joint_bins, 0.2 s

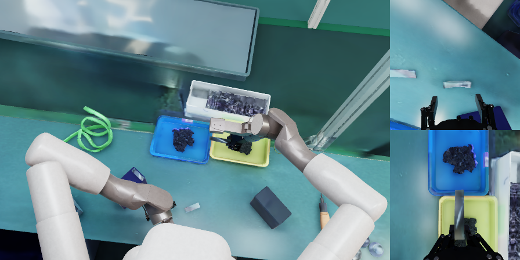R joints 91 39 -108 -82 39 28 46, 511 -112 129, 16 35 -92, 99 -6 15, 17. L joints -98 26 130 -128 -5 45 -51, 248 105 50, 12 7 -99, -58 82 -1, 70. Camera 19 -13 1245, 42 3 -91, 10 -99 2

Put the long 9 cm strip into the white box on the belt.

119 131 145 131 156 166 95 9 137 131 125 131 139 129 122 255
